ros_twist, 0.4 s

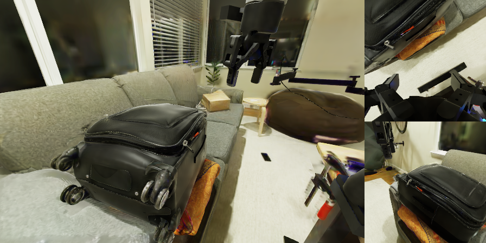R 347 -10 542, 10 -3 -99, -54 -84 -3, 85. Camera 315 398 610, 42 -80 -43, -89 -46 -1

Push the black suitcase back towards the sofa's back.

twist: {linear: {x: 0.066, y: -0.034, z: -0.160}, angular: {x: -0.14, y: -0.45, z: 0.68}}
gripper: {position: 0.085}
